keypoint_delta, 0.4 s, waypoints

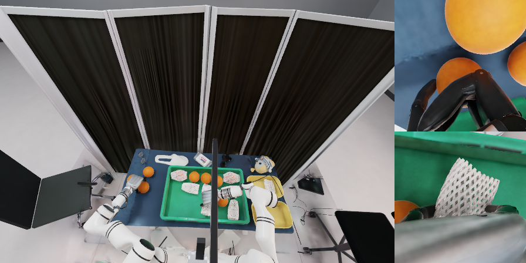R 101 1160 389, 3 97 -25, -100 0 -10, 61, tips -14 88 129, -23 139 141, -26 81 85, -45 81 83, -54 83 61. L -366 1182 521, 36 93 2, 30 -14 94, 73, tips 15 80 132, 28 141 140, 27 81 82, 47 80 82, 56 81 61. Camera 1229, 2 75 67, 100 -2 0

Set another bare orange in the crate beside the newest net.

R496539496459500494545500501t500499501 L500486500496501477509496521
